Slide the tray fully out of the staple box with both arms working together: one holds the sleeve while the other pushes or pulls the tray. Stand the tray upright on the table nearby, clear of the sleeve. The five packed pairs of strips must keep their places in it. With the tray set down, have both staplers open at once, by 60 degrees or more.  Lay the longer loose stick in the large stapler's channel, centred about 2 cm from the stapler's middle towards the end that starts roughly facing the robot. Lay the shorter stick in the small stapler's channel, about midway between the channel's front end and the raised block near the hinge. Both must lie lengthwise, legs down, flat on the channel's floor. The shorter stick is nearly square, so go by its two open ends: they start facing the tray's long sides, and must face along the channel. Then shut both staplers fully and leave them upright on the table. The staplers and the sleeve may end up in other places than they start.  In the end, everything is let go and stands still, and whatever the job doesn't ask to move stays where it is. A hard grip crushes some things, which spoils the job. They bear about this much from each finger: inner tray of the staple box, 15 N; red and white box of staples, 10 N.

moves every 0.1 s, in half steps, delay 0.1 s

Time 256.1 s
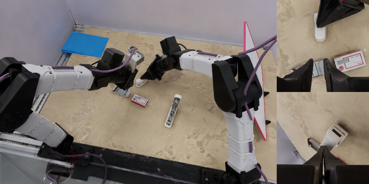C556 R506665382442575533564567462000 L493657370553566554571501429019

R496404511511500504500
R497392505511498504500
R498386502509498504500
R512390488511496496500
R527396472512494490500
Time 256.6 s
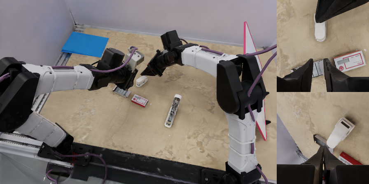C556 R506657383444575534565566462000 L493657370553566554571501429019

R553388456525492479500
R573378444535490471500
R598378425542488462500
R612380414546486455500
R619388408548484452500 L503492506502500498500
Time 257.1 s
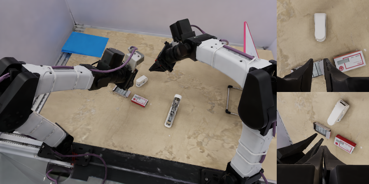C556 R517639374453577544574561473000 L493657370553566554571501429019

R621396406545484449500 L508484509
R621404406543484449500 L507480513503498495500
R619408406543486447500 L509476515503496495500
R620416402539486448500 L511478504502486498500
R617418399539486448500 L515480495500478500500
